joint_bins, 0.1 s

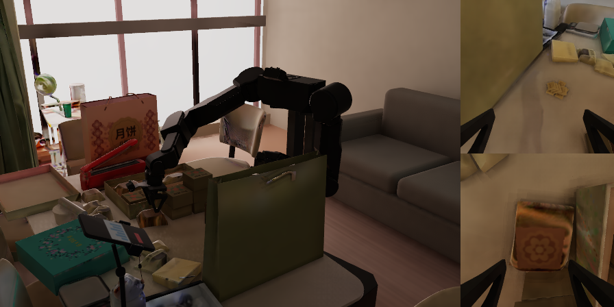R joints -63 21 76 -64 -79 -58 70, 673 -177 67, 8 -2 -100, -30 -95 0, 70. L joints -9 8 -24 123 -32 32 -59, 467 153 168, 85 31 -42, 34 -94 0, 99. Torso joints 80. Base. Camera 1542 1156 848, -65 -68 -34, -72 69 0

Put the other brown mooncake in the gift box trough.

128 128 128 128 128 128 128 182 128 128 128 128 128 128 128 253 128 128 128 128
